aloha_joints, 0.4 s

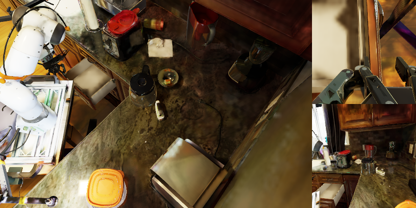R joints 59 58 36 -120 -65 122 10, -31 388 141, 31 -37 -88, -70 -71 5, 46. Camera 635 -477 1446, 1 45 -90, 100 -2 0
[1.021, 1.021, 0.631, -2.102, -1.135, 2.121, 0.172, 0.52]

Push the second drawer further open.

[0.976, 0.943, 0.674, -2.155, -1.120, 2.122, 0.168, 0.52]
